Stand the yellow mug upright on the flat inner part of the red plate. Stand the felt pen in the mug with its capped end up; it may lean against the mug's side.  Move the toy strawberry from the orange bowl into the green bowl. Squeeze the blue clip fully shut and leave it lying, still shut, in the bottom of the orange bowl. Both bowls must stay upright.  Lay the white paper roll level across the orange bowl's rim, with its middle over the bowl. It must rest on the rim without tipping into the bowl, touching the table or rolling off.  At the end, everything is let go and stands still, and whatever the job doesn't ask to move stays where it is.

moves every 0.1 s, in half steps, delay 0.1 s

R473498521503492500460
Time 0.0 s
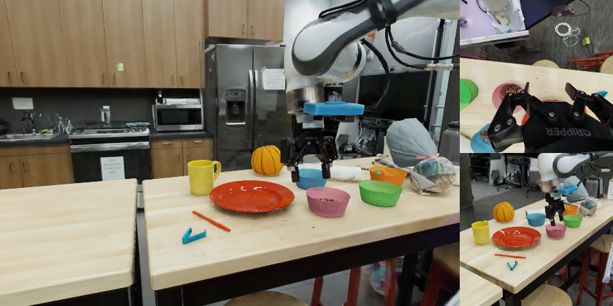C513 R548557406507597475408496461088e626460342

R448496541503484500460
R410492570507468503460
R382490593508454501470
R363490608510440503480
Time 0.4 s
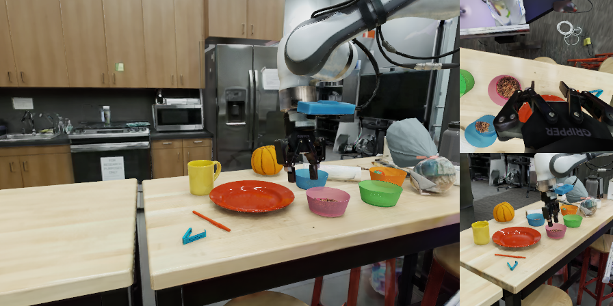C513 R542556411507597478412496453060e622459346

R353492615510432503490
R351492619511424505500
R350492620510420508500
R350490620511418509500
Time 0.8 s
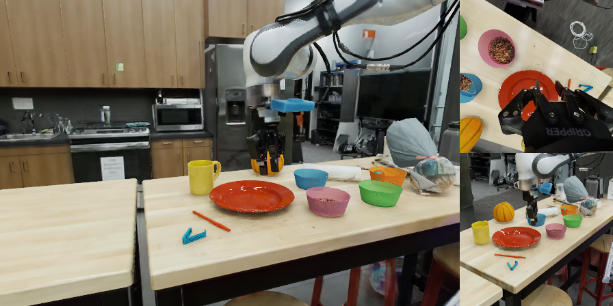C513 R523555426510599488433497426045e609460361

R350488620510418510500
R349488618508420511500
R347490620506422513500
R349492618505430511500
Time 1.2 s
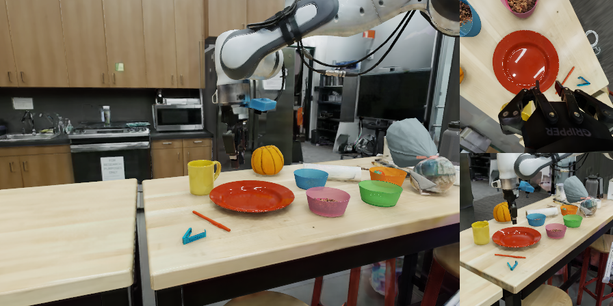C513 R503554442506600496468499405045e595466375

R350496617504436509500
R371504602503450508500
R388510588501460504500
R425506560498474501500
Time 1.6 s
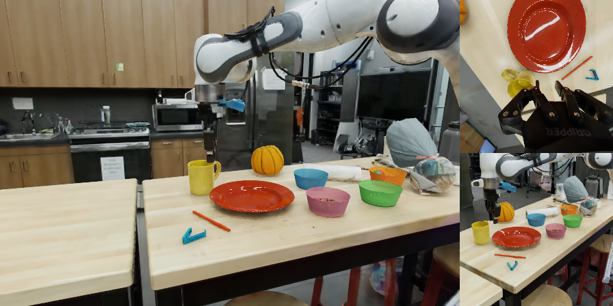C513 R484554457500600500498500400045e583476387

R455500537500484500500
R475492520499492498500
R487486509
R493484505
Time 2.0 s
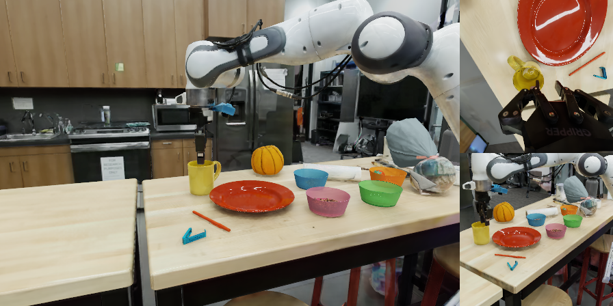C513 R477556462499600499505499400045e576484393

R495486503
R496490505
R498496504
hold
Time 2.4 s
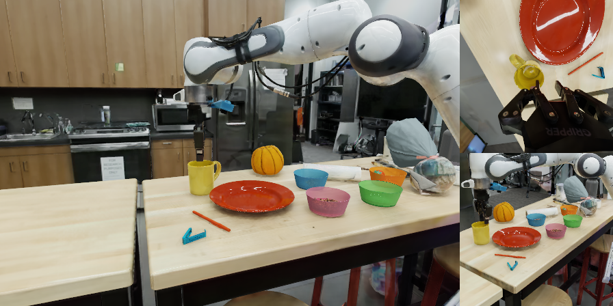C513 R476554462500600499506499400045e575485394

hold
hold
hold
hold
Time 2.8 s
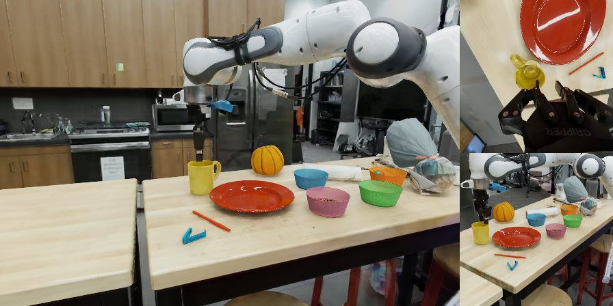C513 R476555463500600499507499400045e575486394

hold
R502522503
R503544505
R503556505
R502562506
R503560508
R505556507
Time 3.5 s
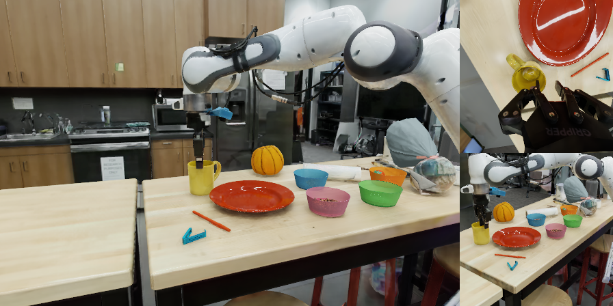C513 R476561463502600498507498400045e574487395

R506538508
R507524507
R507510507
R506504505
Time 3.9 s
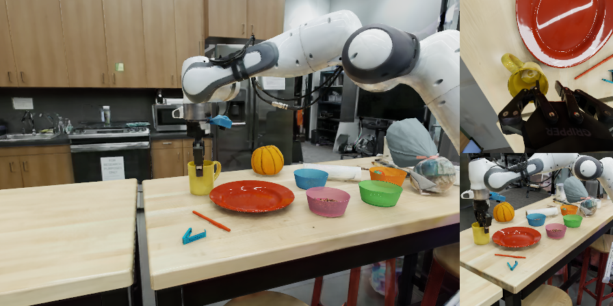C513 R476567463502600498507498400045e574488396

R506504505
R506504505
R508502504
R508500501
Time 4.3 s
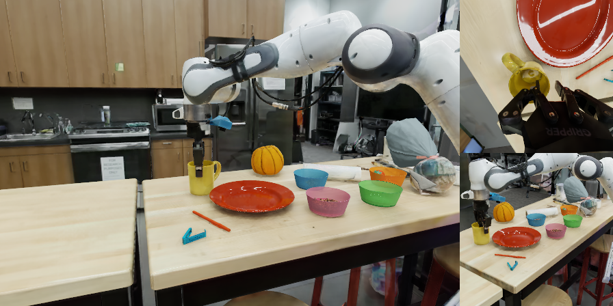C513 R475568463501600499507499400045e574488396

R509496499
R507494495
R504494495
R500498497
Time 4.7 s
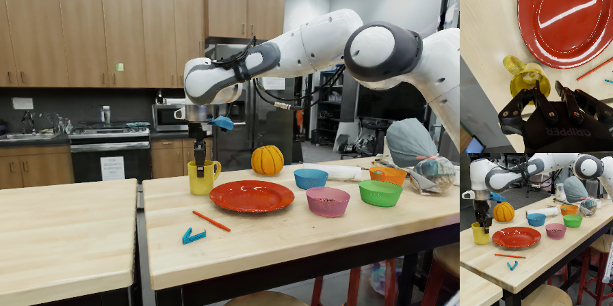C513 R477567464501600500507500400045e575487396

hold
R497502500
R497504500
R496502501
R496502501
R496500501
R496500501
R496500501
R496500501
R496500501500500500460
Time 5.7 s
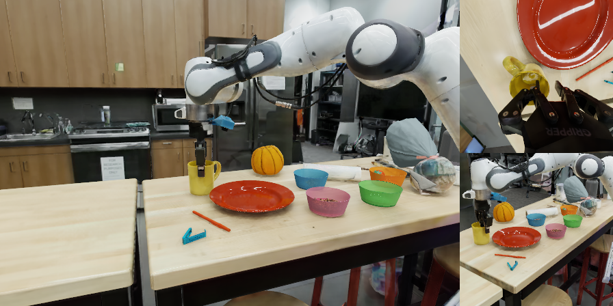C513 R477567463501600500507500400045e575486395

R496500501500500500460
R496500501500500500460
R496500501500500500469
R496500501500500500479
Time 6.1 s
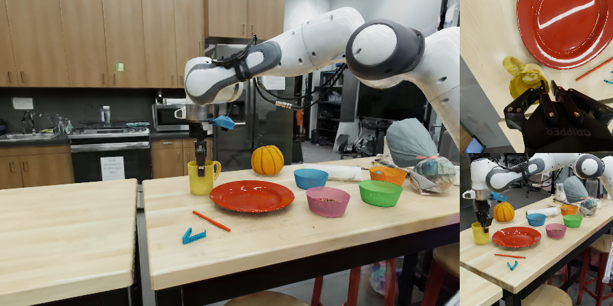C513 R477567463501600500507500400016e575486395

R496502501500500500489
R497502500500500500492
R497502500500500500492
R497502500500500500492
R497502500
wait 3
R503478498
R505452497
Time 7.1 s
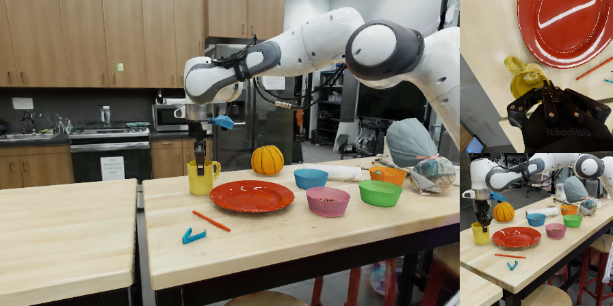C513 R476567464500600500507500400009e575486395

R528432485
R552418476
R592418457
R627424440
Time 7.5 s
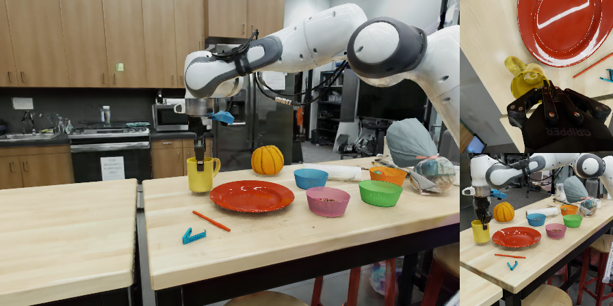C513 R477562462500600500506500400009e577484393

R656440427
R671456419
R673474415
R673488413
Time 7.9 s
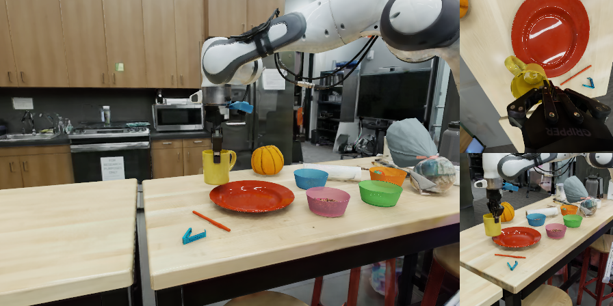C513 R492555455500600498506498400009e588473385

R657504421506498501492
R640516428506498501492
R604512449507498503492
R569506466507498503492
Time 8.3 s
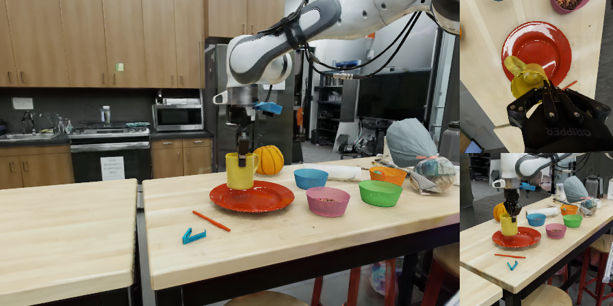C513 R510556446501600497506497400009e600464373

R545496481507498503492
R531490488507498503492
R524488493506498501492
R523488494
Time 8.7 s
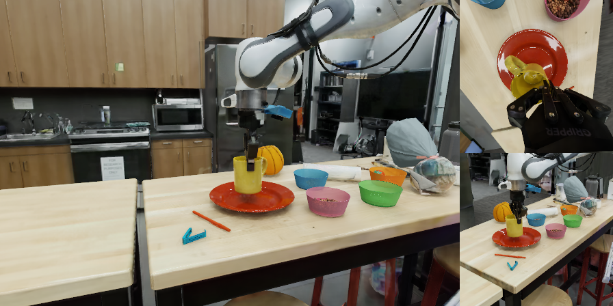C513 R515558443501600498506498400009e603462369

R521488495
R515490494
R508494494
R502498496
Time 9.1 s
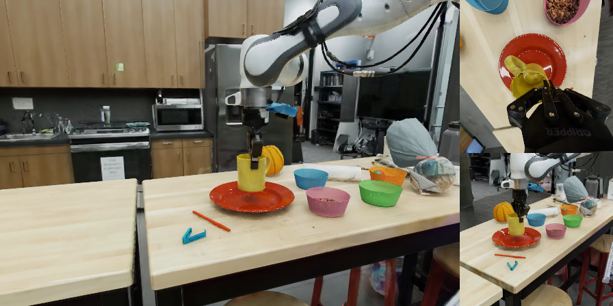C513 R517556443500600500506500400009e605461366

hold
R497504502
R496502505
R496502505
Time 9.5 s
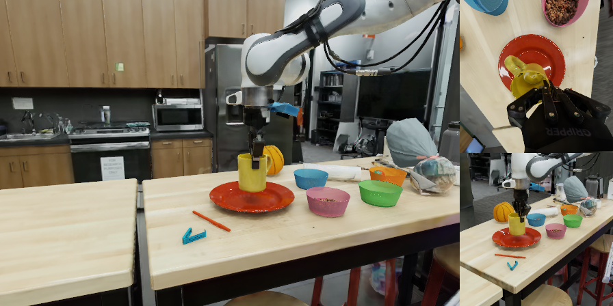C513 R518556442500600500507500400009e606461365

R496502505
R496502505
R495502503
R495502503
R495502503
R495500503
R496500505
R498498504
hold
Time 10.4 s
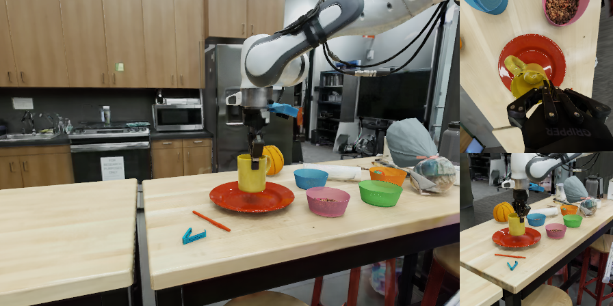C513 R517556442500600500507500400009e606461366

hold
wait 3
R502524499
R504550499
R502558499
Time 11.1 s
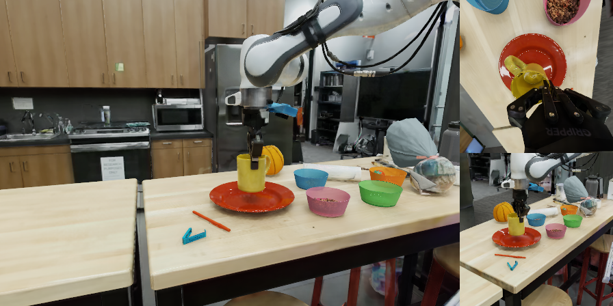C513 R517557443500600500507500400009e605461367

R503560498
R503540498
R502522496
R504508495
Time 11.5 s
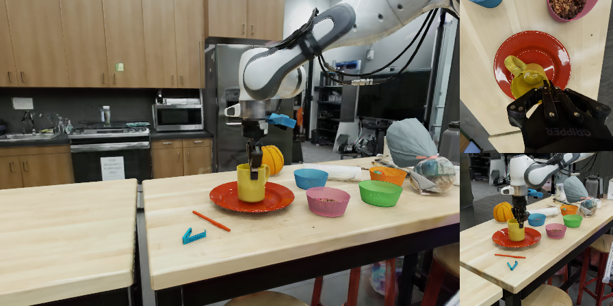C513 R517565443501600499507499400008e603462369

R504502495
R504502495
R504502495
R505502494
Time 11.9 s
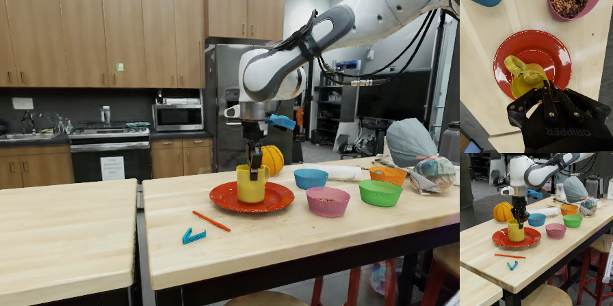C513 R517565443501600499507499400008e603462369

R505502494
R507502493
R505500494
R505500494
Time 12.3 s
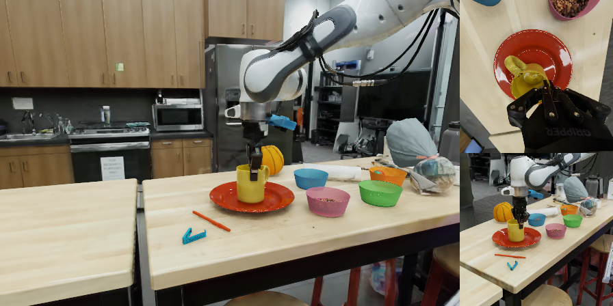C513 R517565443500600500507500400008e604462369

R504500495
hold
hold
hold
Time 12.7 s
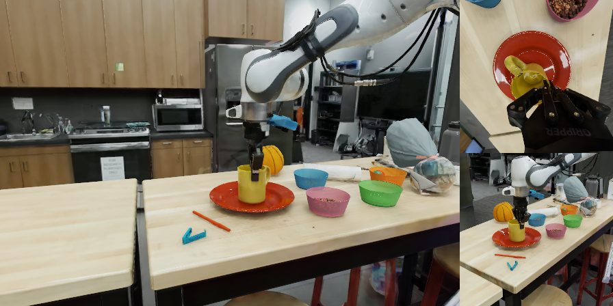C513 R518565443500600500507500400008e604462368

hold
R498500501500500500528
R498500501500500500528
R498500501500500500526
R500502500500500500517
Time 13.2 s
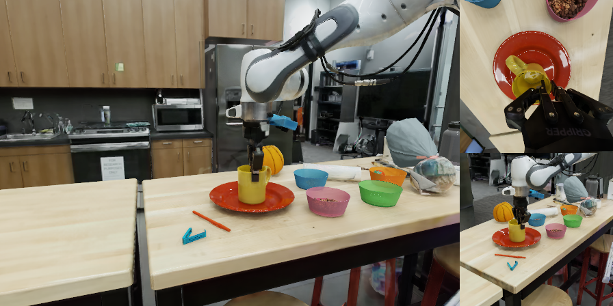C513 R517565443500600500506500400024e604462368

R501502502500500500507
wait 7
R500472503
R498442501
R493422493498504501500
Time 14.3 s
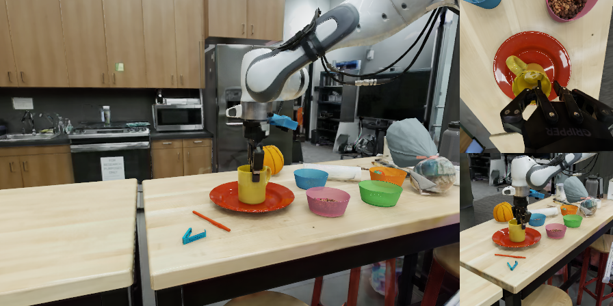C513 R517564443500600501506501400037e605461367

R489412484498508504500
R469434456497524510500
R451460430496536515500
R435494404496554522500
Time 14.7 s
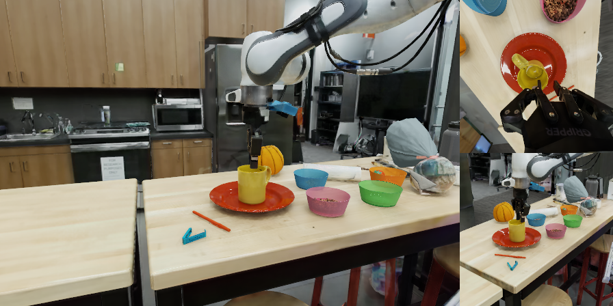C513 R515554441498600502499502400037e607461364

R426520391500566527500
R429544391505576531500
R438558394507580531500
R446570401511580529500
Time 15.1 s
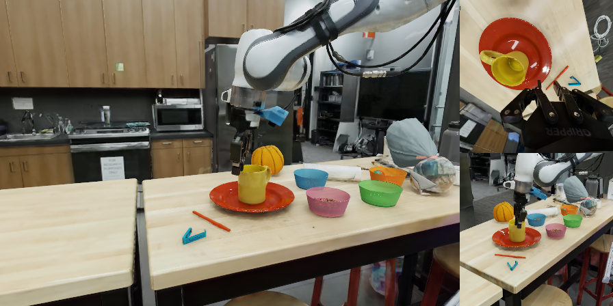C513 R503557427486599507467502406037e608460359

R454576410514578527500
R471556437511556519500
R477558453509544516500
R477560467508538511500
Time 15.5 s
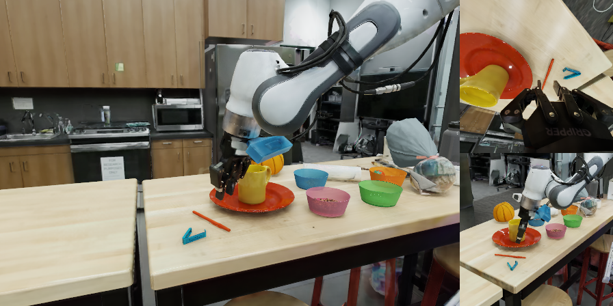C513 R495567414478596519436501423037e608460355

R484546484506528508500
R487532492502516506500
R490516502498508504500
R491506509
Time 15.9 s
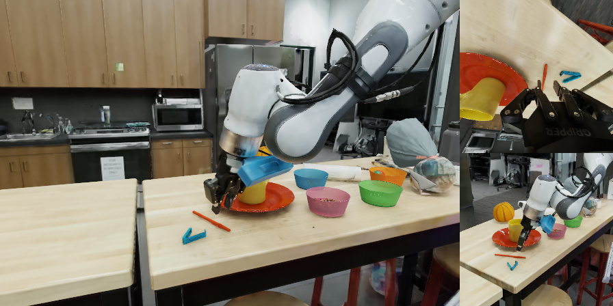C513 R494573410478594526426501432037e606460356

R493502507
R492502506
R492502503
R492502503
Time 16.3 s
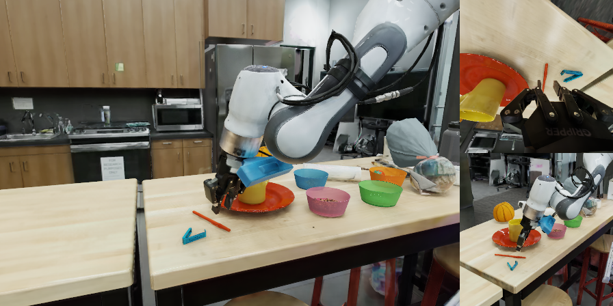C513 R494574410477594526426500433037e605460356

R493500500
R494500502
hold
hold
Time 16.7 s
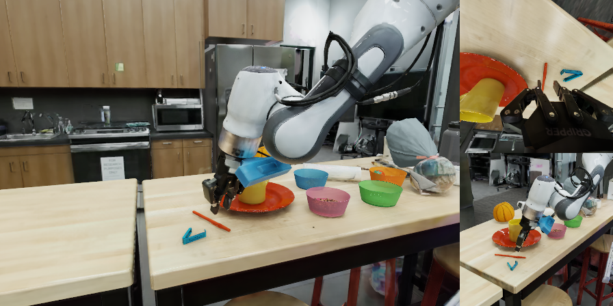C513 R493574411477594525425500433037e605460357

hold
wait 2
R502526499
R503552498
R503566498
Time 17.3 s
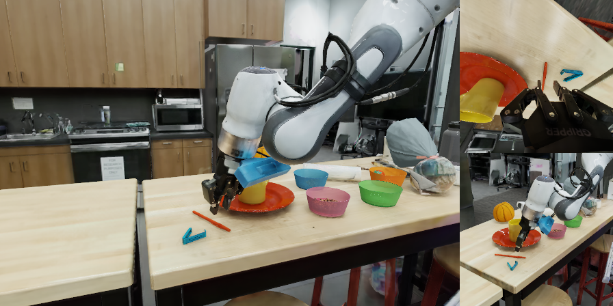C513 R493575411477594526426500433037e604461358

R502570496
R502550496
R502528496
R502510496
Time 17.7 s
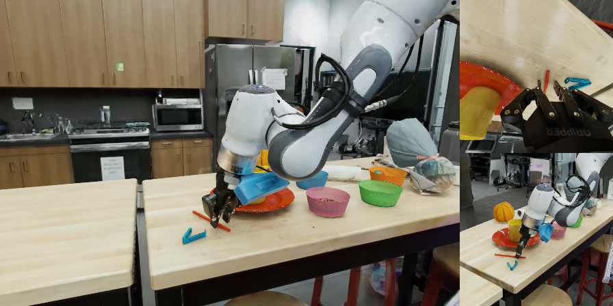C513 R493584411478594525426501433037e600462363

hold
hold
hold
R503498498
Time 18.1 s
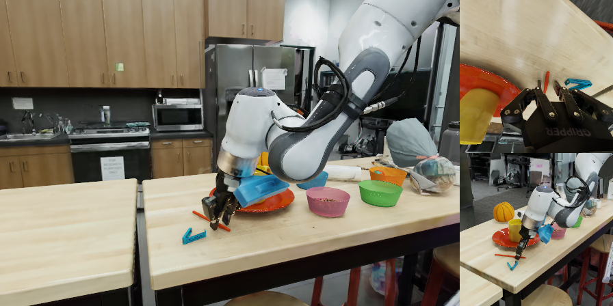C513 R492584411478594525426500433037e600462364

R503500498
R506500498
R506500498
R506500498
R504498499
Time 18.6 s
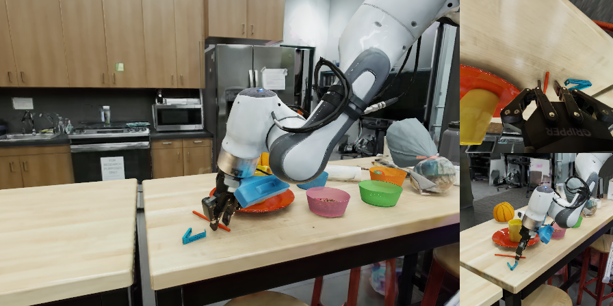C513 R492585411477594525426500433037e600462364

R503496500
R503496500
R503496500
hold
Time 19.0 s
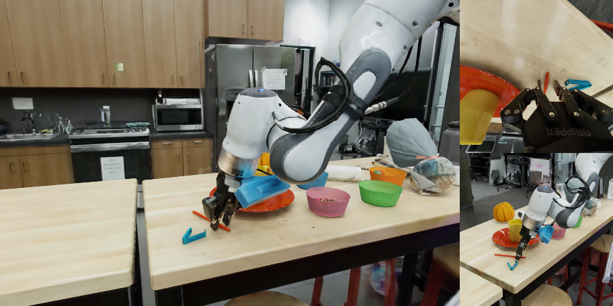C513 R493585410477594525426500433037e600462364

hold
hold
hold
hold
R498500501500500500464
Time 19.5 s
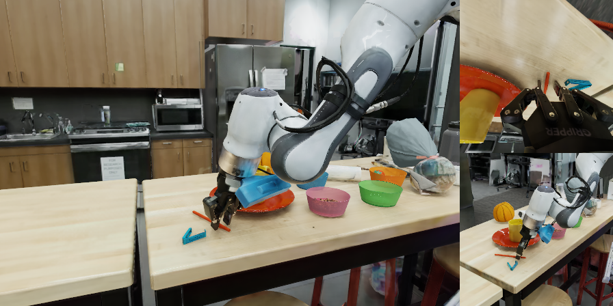C513 R493584410477594525426500433037e600462364

R498500501500500500464
R498500501500500500467
R498500501500500500478
R498500501500500500487
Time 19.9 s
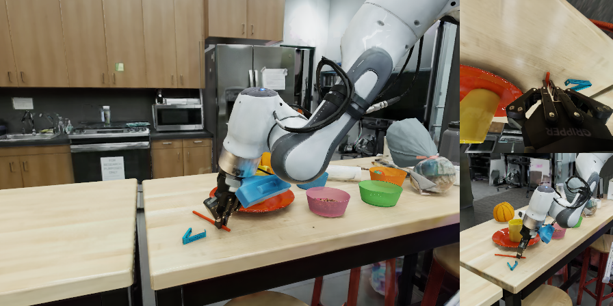C513 R493584410477594525426500433011e600462364

R498500501500500500491
R498500501500500500491
R498500501500500500491
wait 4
R500466500498502497491
R500432500494506495491
R509386509479518483491
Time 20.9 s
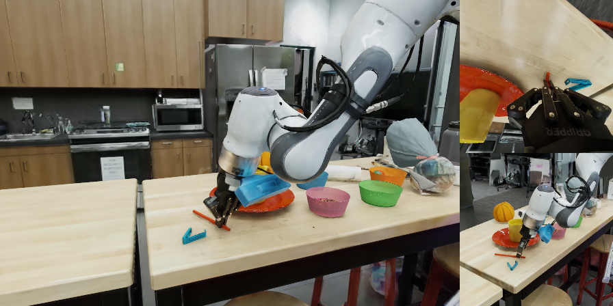C513 R493583411477594525425499434009e601462363

R516352513466528472491
R521338519451536466491
R520340522439540465491
R521360529429544469491
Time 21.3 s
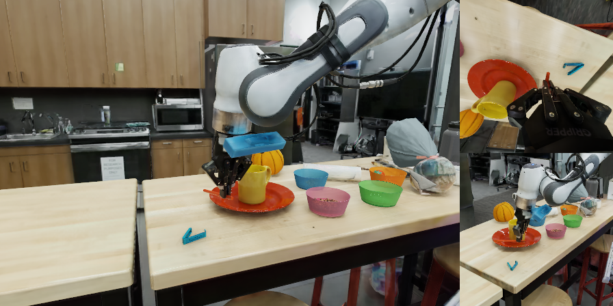C513 R497562414494599513414502450009e604461359

R516378537423546474491
R513394550418550477491
R509402558414552482491
R511404571413552488491
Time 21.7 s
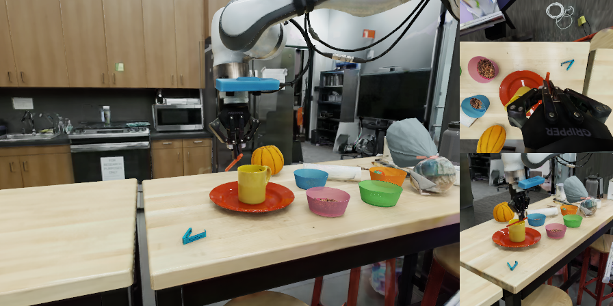C513 R505541420507598480404502474009e601463368

R516402582412552493491
R523418592421546499491
R527432598429540503491
R522470587446530506491
